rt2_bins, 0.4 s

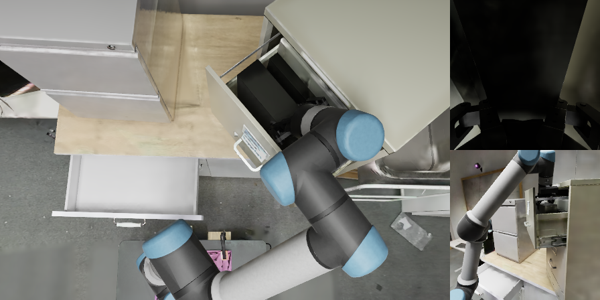R 503 -275 633, 38 23 -90, -62 78 -6, 53. Camera 266 -135 1414, 20 0 -98, 1 -100 0

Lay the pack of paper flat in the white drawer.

0 122 132 170 112 100 127 213
